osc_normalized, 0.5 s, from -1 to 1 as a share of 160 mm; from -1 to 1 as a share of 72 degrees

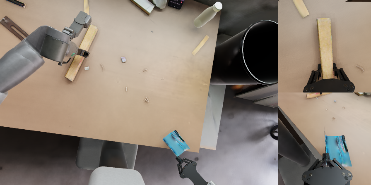R 96 -267 92, 55 67 -50, 77 -64 1, 2. L 480 238 25, 25 -6 -97, -21 -98 0, 32. Camera 308 80 699, 7 -19 -98, 19 -96 20

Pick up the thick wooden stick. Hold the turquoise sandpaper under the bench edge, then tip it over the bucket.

[-0.005, -0.004, -0.003, -0.002, 0.002, -0.001, 1.00, 0.001, 0.001, 0.000, 0.000, 0.000, 0.000, 1.00]
